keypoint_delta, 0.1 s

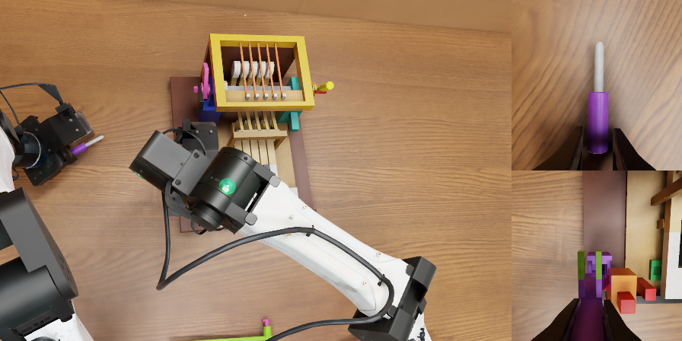R 61 707 177, -3 96 28, 99 0 11, 18. L -158 843 264, 41 87 28, 58 -1 -82, 21. Camera 860, 22 93 28, 97 -23 0

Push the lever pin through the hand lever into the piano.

R500500500518500502482500498 L501499499486500519510500485
